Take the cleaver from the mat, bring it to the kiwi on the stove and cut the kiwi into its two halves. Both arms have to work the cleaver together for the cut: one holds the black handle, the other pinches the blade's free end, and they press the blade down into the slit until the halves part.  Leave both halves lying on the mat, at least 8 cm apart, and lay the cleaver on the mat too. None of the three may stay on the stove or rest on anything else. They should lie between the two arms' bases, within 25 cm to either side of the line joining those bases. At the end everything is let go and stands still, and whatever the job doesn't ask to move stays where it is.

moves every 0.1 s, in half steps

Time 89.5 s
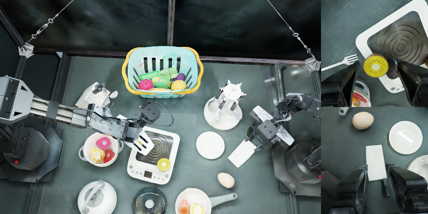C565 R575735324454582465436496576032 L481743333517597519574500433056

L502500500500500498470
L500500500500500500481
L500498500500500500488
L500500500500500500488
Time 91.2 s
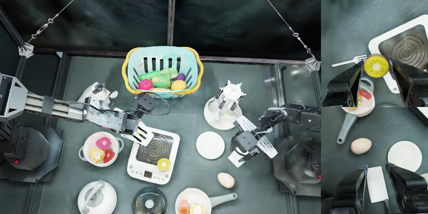C565 R559733314456584467442501582038 L479737339514596524582502443044

R431490479496516492529 L504486554508468492490
R439490483498514492518 L504488550506472494490
R435492485500512490500 L504490554508472494490
R425492489499514486500 L505490556508470494490
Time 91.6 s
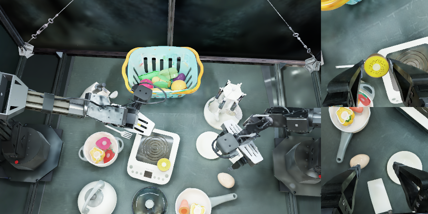C565 R548732311460586469452509587060 L478736346513595530591501458044

R434492491499510488500 L504492552508474496490
R430492495503510488500 L502498550506474496490
R424490497505512484500 L502506548506474496490
R434492497505510486500 L502506544506478496490
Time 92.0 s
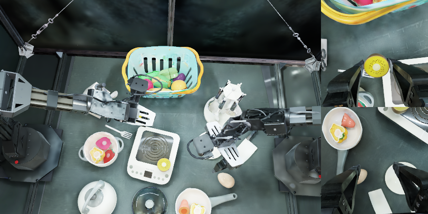C565 R536732309467590472461514591060 L478737353509593535596501473044

R430490497509510488500 L504516536504486498490
R424490501511516487500 L505530530504490498490
R430488499510514492500 L505530526502492498490
R428488497512516495500 L501536522
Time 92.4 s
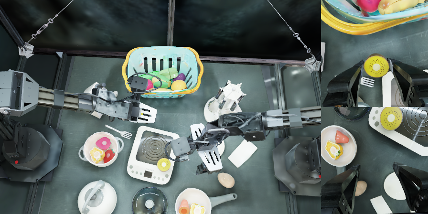C565 R525732309473594479472514595060 L479742357508593537598500478044

R426486499514518497500 L497540516
R430484499514518497500 L497540514
R440484499512514499500 L497530512
R450484500510512504500 L496518510
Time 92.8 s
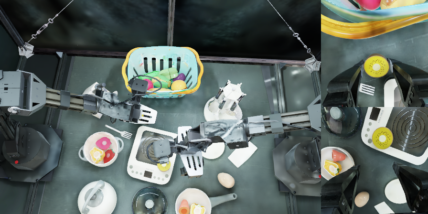C565 R514732308476596488485509598060 L479748358508593537598500478044

R458484502508510504500 L496514510
R464482500508508504500 L498512510
R468482501506506506500 L496510510
R472482501506506506500 L496508510
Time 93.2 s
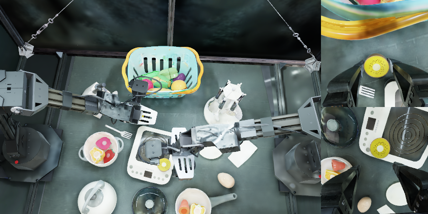C565 R510732308476597492490506599060 L479749358508593537598500478044

R480480501504504506500 L494506508
R480478501504504506500 L496504508
R478478501504504508500 L496504508
R476480501506504508500 L496506508
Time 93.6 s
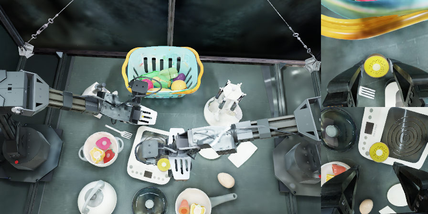C565 R507732309476597495495504600060 L479750358508593537598500478044

R480480501504502508500 L496506508
R484480501502500506500 L494504508
R490480502502500506500 L496502508
R490480502502500506500 L496502508
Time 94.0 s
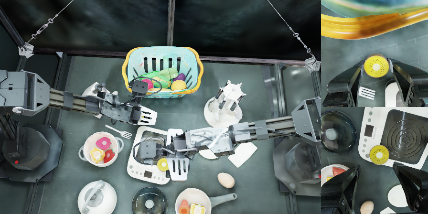C565 R506732308476597496496503600060 L479750358508593537598500478044

R492478502502500506500 L496502508
R492480502502498506500 L496502508
R492480500502498506500 L496500504
R496484498 L498500502
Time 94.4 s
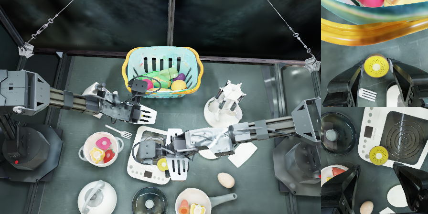C565 R505732308475597497496502600060 L478751359508593537598500479044

R496486498
R498490500
R498492500
R498496502
